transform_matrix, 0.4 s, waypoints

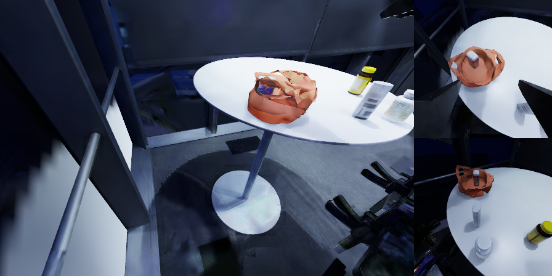R 354 0 280, 75 0 -67, 1 -100 1, 86. Camera 213 535 279, 64 -44 -63, -54 -84 4
matrix: 0.665 0.008 0.747 0.354 0.010 -1.000 0.002 0.000 0.747 0.006 -0.665 0.280; gripper: 0.086

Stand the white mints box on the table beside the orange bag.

matrix: 0.688 0.065 0.723 0.377 0.063 -0.998 0.030 0.006 0.723 0.024 -0.690 0.275
